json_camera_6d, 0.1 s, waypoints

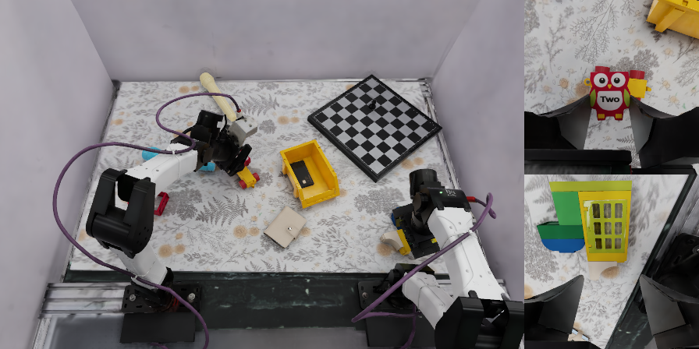R 379 164 904, 34 39 86, 24 84 -48, 78. L -74 -41 1022, 53 -2 85, 64 67 -38, 50. Camera 950, -1 -50 -87
{"right": {"position": [0.379, 0.164, 0.904], "rotation": [0.911, -0.366, -0.188, 0.239, 0.843, -0.482], "gripper": 0.078}, "left": {"position": [-0.074, -0.041, 1.022], "rotation": [0.558, -0.744, -0.369, 0.640, 0.668, -0.380], "gripper": 0.050}}

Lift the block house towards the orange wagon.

{"right": {"position": [0.379, 0.164, 0.904], "rotation": [0.909, -0.368, -0.197, 0.238, 0.845, -0.479], "gripper": 0.077}, "left": {"position": [-0.054, -0.035, 1.018], "rotation": [0.579, -0.693, -0.429, 0.546, 0.721, -0.427], "gripper": 0.007}}
